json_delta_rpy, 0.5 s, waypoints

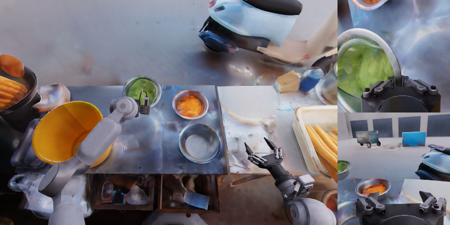R 419 -339 274, 93 24 -28, 24 -97 -2, 90. L 665 206 143, 52 3 -86, -85 14 -51, 15. Camera 153 1 974, 50 4 -86, 1 -100 -3

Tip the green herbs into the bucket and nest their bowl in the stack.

{"left": {"position": {"x": 24.9, "y": 75.1, "z": 73.3}, "rotation": {"roll": 18.2, "pitch": -11.4, "yaw": -15.4}, "grip": 0.00}}
